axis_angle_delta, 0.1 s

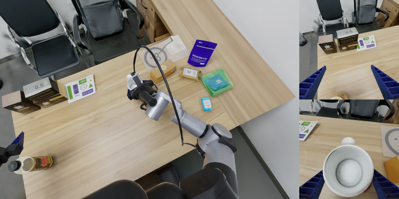R 530 -211 102, 78 14 -61, 17 -98 0, 91. L 442 321 329, 80 -20 -56, -25 -97 -1, 103. Camera 164 -129 892, 30 -14 -94, -43 -90 -1

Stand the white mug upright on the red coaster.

right position: -0.4 -2.9 -1.3; rotation: -0.14 -0.02 -0.99 3.6; gripper: 7.2
